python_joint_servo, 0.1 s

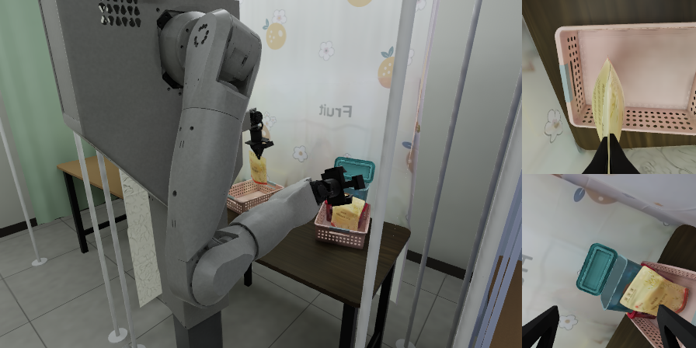R joints 25 -14 7 119 -74 2 -12, 492 -200 326, 99 8 -14, -9 -44 -89, 78. L joints 20 36 -14 -83 -53 5 87, 615 400 257, 14 0 -99, -99 3 -14, 2. Torso joints -116. Base. Head 0 62. Camera -377 -756 723, 62 71 -34, 75 -66 0
right.servo_j([0.441, -0.241, 0.118, 2.071, -1.294, 0.044, -0.203])
right.gripper.move(0.078)
left.servo_j([0.344, 0.623, -0.245, -1.449, -0.928, 0.094, 1.525])
left.gripper.move(0.002)
torso.move(-0.116)
base.move(0.000, 0.000, 0.000)
head.move(0.000, 1.079)

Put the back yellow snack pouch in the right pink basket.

left.servo_j([0.353, 0.580, -0.290, -1.495, -0.973, 0.182, 1.558])
left.gripper.move(0.000)
base.move(0.000, 0.000, 0.001)
